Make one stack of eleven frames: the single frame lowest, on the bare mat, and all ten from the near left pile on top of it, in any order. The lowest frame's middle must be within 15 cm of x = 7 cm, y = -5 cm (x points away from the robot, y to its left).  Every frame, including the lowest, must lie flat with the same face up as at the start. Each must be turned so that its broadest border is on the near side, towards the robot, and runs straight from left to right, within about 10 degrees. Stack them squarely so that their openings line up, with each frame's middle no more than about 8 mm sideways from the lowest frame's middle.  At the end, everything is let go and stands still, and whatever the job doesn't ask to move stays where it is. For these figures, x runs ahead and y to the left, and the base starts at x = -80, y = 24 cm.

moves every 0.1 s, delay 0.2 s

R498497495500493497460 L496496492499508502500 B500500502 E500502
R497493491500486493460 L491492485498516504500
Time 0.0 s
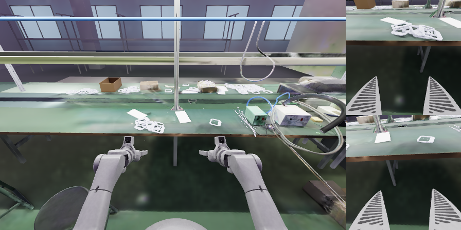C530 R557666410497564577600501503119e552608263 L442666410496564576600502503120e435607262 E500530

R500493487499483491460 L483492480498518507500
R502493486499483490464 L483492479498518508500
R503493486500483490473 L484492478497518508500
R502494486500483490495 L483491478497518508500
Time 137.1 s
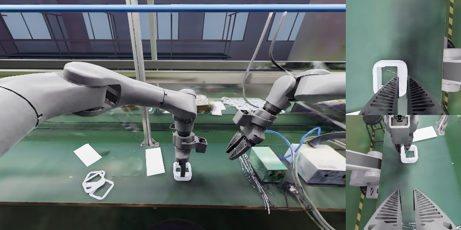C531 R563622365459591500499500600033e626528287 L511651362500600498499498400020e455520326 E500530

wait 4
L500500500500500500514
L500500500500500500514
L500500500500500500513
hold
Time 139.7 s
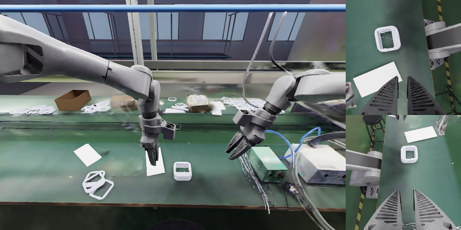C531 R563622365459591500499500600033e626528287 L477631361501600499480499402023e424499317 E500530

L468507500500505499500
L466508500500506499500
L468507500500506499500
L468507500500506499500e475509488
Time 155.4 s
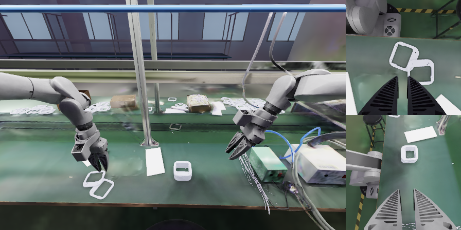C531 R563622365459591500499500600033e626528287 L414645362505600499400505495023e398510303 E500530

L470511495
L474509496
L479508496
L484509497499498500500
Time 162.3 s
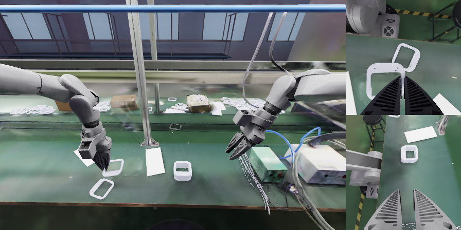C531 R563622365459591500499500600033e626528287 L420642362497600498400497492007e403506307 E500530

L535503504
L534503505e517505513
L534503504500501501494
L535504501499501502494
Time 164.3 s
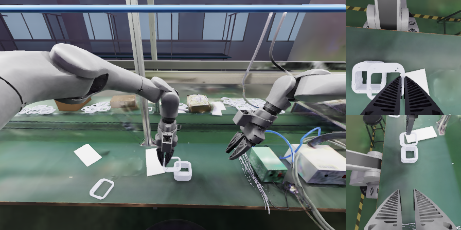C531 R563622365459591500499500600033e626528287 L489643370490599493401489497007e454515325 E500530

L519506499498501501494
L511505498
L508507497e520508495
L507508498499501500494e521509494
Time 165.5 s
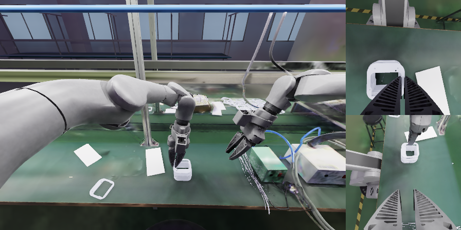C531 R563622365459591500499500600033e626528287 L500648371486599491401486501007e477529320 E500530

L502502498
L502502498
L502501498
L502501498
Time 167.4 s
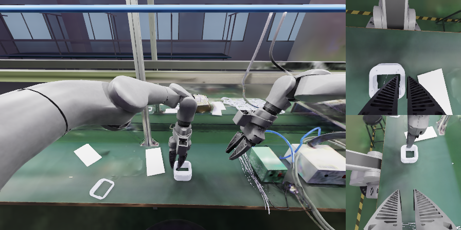C531 R563622365459591500499500600033e626528287 L501648369486598489401486503023e476528320 E500530

L469472497502502499500
L465477498503502499500e470454498
L469481498e476464496
L470488498502502499500
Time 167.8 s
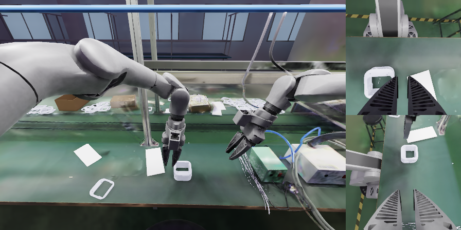C531 R563622365459591500499500600033e626528287 L493639365487599490401488505025e464511323 E500530

L466498495502502499500
L468501494501501499500
L470503494501502498500
L467507494501502498500
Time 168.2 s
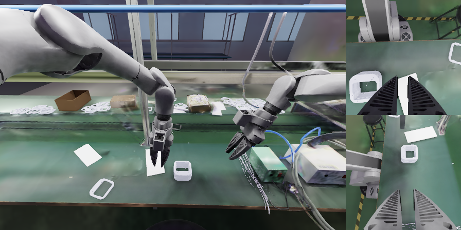C531 R563622365459591500499500600033e626528287 L480637362488599491401489508025e454501321 E500530

L467508493501502499500
L468507492502502499500
L467508491502502498500e463496494
L468507492501502498500e463499494
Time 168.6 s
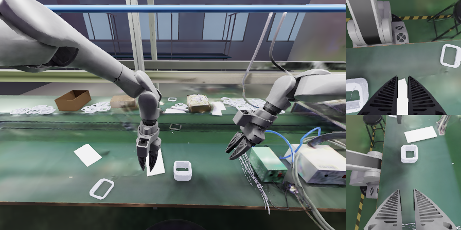C531 R563622365459591500499500600033e626528287 L468640358489599493401490511025e443497320 E500530

L468508492501502498500
L467509490501502498500
L469508491501502498500
L469508492501502498500
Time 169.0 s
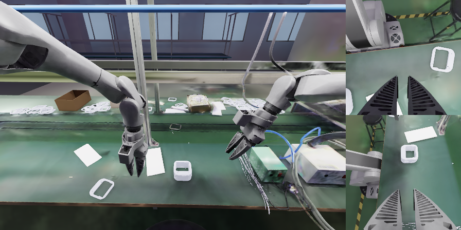C531 R563622365459591500499500600033e626528287 L454644354491599494402492515025e430497318 E500530

L468508491501502498500
L469508490501502498500
L471508491501503497500
L475507492501504497500
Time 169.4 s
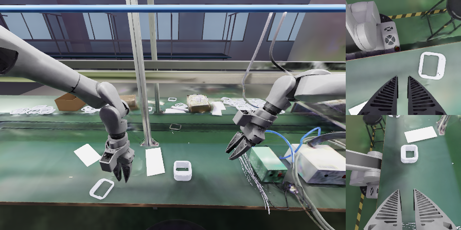C531 R563622365459591500499500600033e626528287 L441648350493600496402494519025e419497314 E500530

L479506493501503498500
L484505494501502498500
L491502497
L493503498501502499500
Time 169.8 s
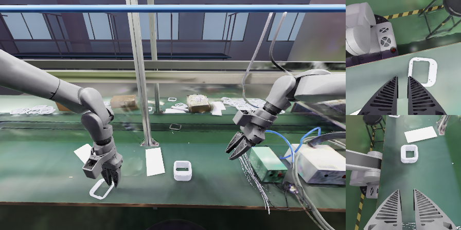C531 R563622365459591500499500600033e626528287 L431651347496600498403496523025e410499309 E500530

L493506498501504499500
L494506498501504498500
L495505498501503498500e488507494
L495505497e489507494
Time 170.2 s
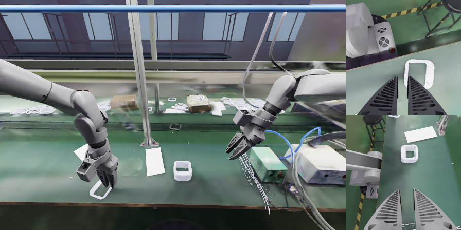C531 R563622365459591500499500600033e626528287 L428653346497600499404498527025e407500307 E500530

L496505496500502499500
L496505496
L497505496500502499500
L496505497
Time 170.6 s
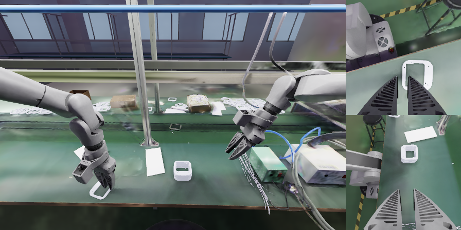C531 R563622365459591500499500600033e626528287 L426654346499600500404499530025e403502306 E500530

L498503498
L499501499
hold
hold
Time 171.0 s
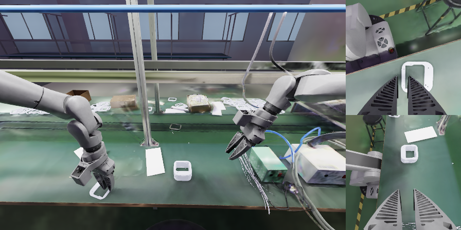C531 R563622365459591500499500600033e626528287 L426655345499600500405499531025e403502305 E500530

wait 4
L499503499
L499506499500501499500
L500507500
L500506501
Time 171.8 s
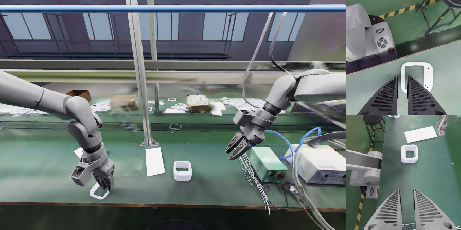C531 R563622365459591500499500600033e626528287 L425656345500600500405500532025e402503305 E500530

L500505502
L501504502
L501503503
L501503503
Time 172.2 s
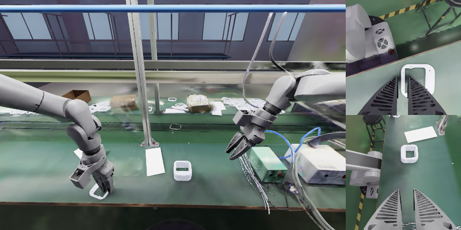C531 R563622365459591500499500600033e626528287 L425658344500600500405500532025e402504305 E500530

L501502503
L501502503
L501501503501500500476
L501501503501500500476
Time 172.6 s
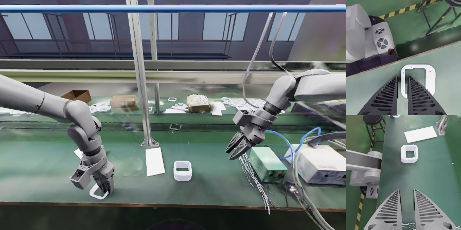C531 R563622365459591500499500600033e626528287 L425659344500600500405500532025e402505306 E500530

L502499503501500499493
L501499502500500500494
L501499502500500500493
L501495501
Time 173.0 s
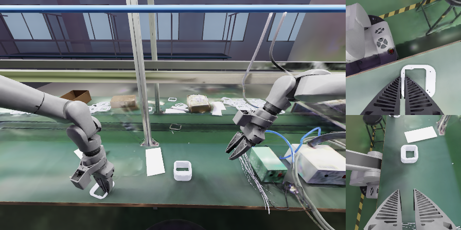C531 R563622365459591500499500600033e626528287 L425659345500600500405500532008e402505306 E500530

L501492501
L502479501
L502468501
L501477503
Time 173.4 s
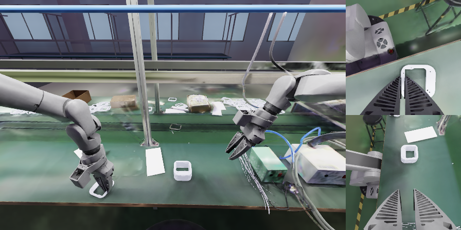C531 R563622365459591500499500600033e626528287 L425657345500600500405500532008e402503305 E500530

L501491503e495498494
L501498501e496502497
hold
hold
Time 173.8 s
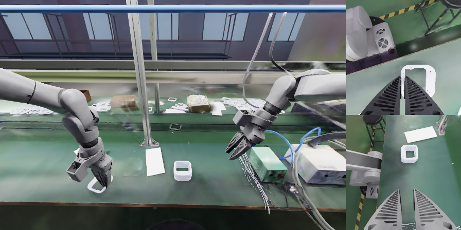C531 R563622365459591500499500600033e626528287 L425650345500600500405500532008e401500302 E500530

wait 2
L514491505501494500493
L527482510501488500493
L533481516501485500493
L532484517501485501493
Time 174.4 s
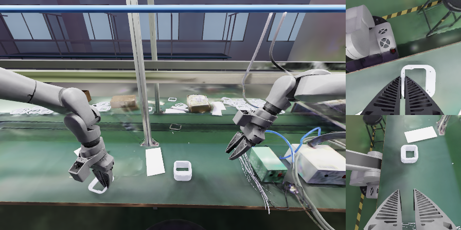C531 R563622365459591500499500600033e626528287 L429648345500600500403500526008e401499302 E500530

L522490514501489501493
L523496513501488500493
L530499514500485500493
L524500512500488501493
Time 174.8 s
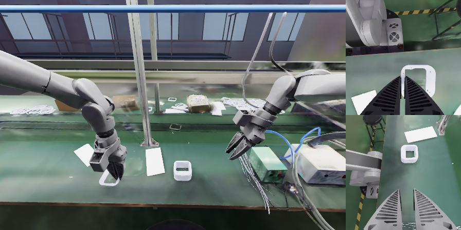C531 R563622365459591500499500600033e626528287 L440642350500600500400500506008e407496306 E500530

L524502511500488501493
L530502513500485500493
L524502511501488500493
L524503510500488501493
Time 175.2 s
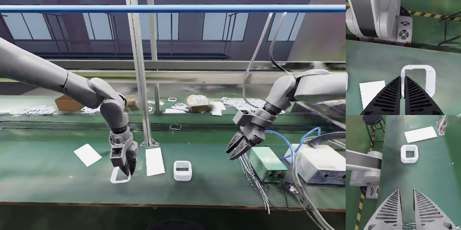C531 R563622365459591500499500600033e626528287 L452642355500600500401500486008e414496311 E500530

L531502511500486501493
L525503511500489501493e512509510
L524503510500488500493e511510509
L528504510499484500493
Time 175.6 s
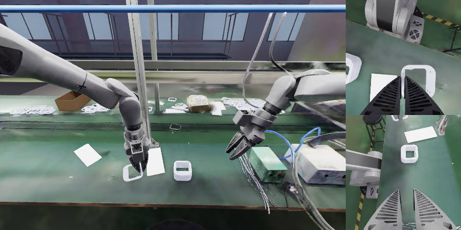C531 R563622365459591500499500600033e626528287 L463642360500600501405500468008e421498315 E500530

L524502509500488501493
L525503510500488501493
L530502512500485500493
L524503510500488500493
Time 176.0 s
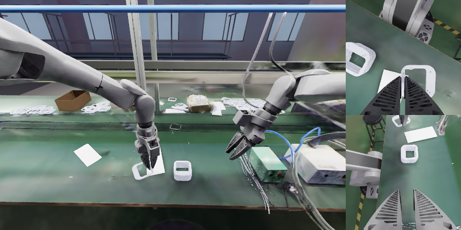C531 R563622365459591500499500600033e626528287 L474642364500600500413500451008e427501319 E500530

L524503509500488501493
L530502511500485501493
L526503509500488500493
L525504509500487500493
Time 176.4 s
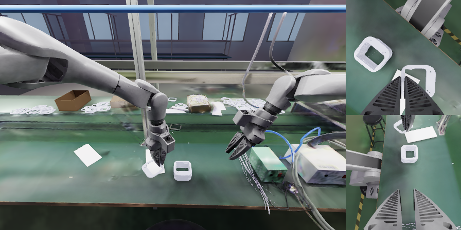C531 R563622365459591500499500600033e626528287 L485642369500600500424500435008e436504322 E500530

L530502511500484501493
L525502509500488501493
L525504508500489500493
L527503509499487500493
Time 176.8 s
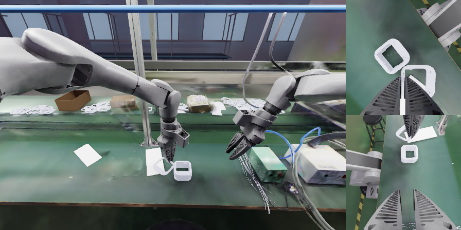C531 R563622365459591500499500600033e626528287 L496642373500600501438500421008e446508324 E500530

L526504508499488501493
L515504503500493500493
L511504501500490500493
L511504503500483500493
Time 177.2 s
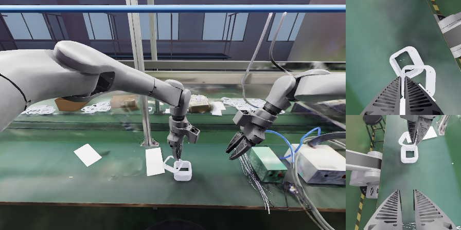C531 R563622365459591500499500600033e626528287 L505643377499600500451500413008e456512324 E500530

L510504503500480500493
L506505502500480500493
L504505502500480500493
L504505501500480501493
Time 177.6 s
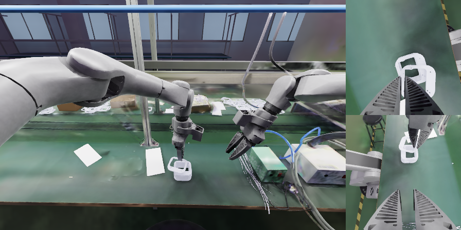C531 R563622365459591500499500600033e626528287 L509644378500600500473500404008e460515324 E500530

L504506501500487501493
L504507500500495500493
L504507500500498500493
L504506500500498500493
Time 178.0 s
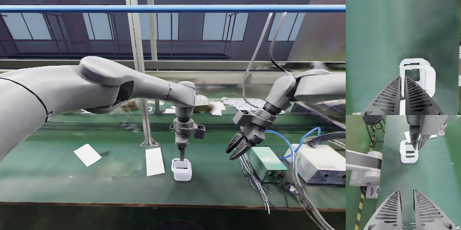C531 R563622365459591500499500600033e626528287 L511645379499600500494500400008e465518324 E500530

L504505500500497500493
L504505501
L504505501500498500493
L503503500
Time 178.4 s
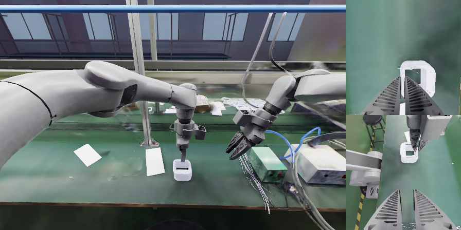C531 R563622365459591500499500600033e626528287 L512647379499600500497500400008e467520324 E500530

hold
hold
hold
hold
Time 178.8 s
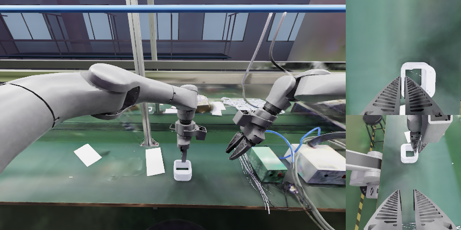C531 R563622365459591500499500600033e626528287 L513648380499600500498500400008e468521323 E500530

L500501500500500500514
L500501500500500500513
L500500500500500500511
hold
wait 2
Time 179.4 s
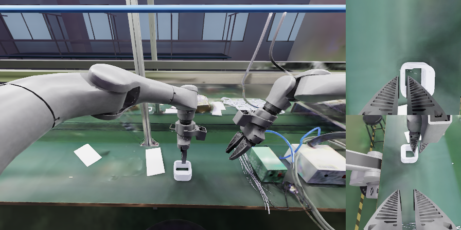C531 R563622365459591500499500600033e626528287 L513648379499600500498500400019e468521323 E500530

L499490500
L498479500
L488468501500500500540
L478463500500499500540
L466461499500499500540
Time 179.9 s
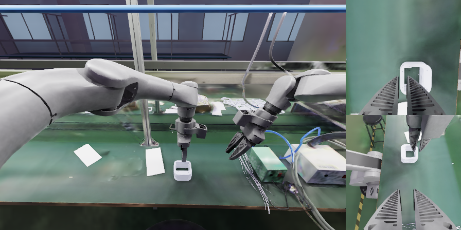C531 R563622365459591500499500600033e626528287 L512644379499600500498500400029e465517323 E500530

L460461499500500500528
L461465499501499500517
L464469499501499500505
L478482501
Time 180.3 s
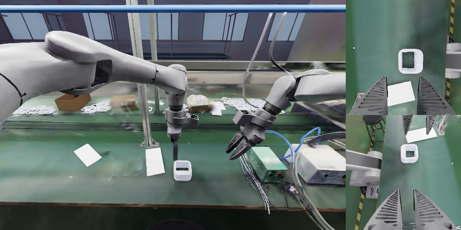C531 R563622365459591500499500600033e626528287 L500630377499600499498499400081e453506323 E500530

L492492502
hold
hold
hold
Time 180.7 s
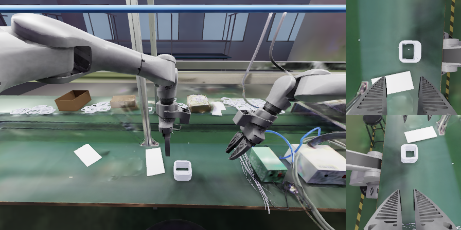C531 R563622365459591500499500600033e626528287 L493624377499600500499500400084e445501322 E500530

hold
hold
hold
hold
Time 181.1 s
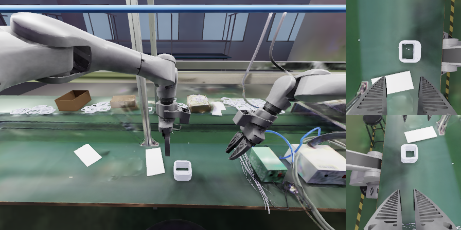C531 R563622365459591500499500600033e626528287 L493623377499600500499500400084e445500322 E500530

hold
hold
hold
hold
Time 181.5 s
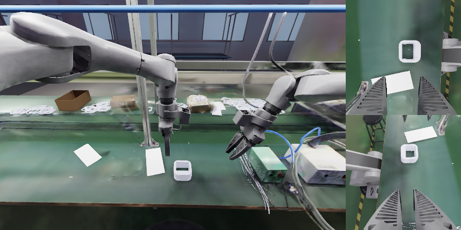C531 R563622365459591500499500600033e626528287 L493623377499600500499500400084e445500322 E500530

hold
hold
hold
hold
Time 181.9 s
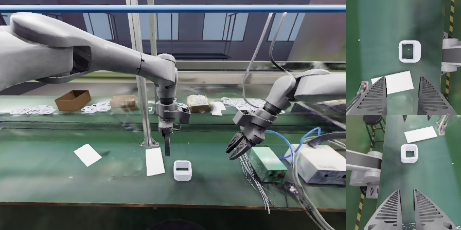C531 R563622365459591500499500600033e626528287 L493623377499600500499500400084e445500322 E500530

done
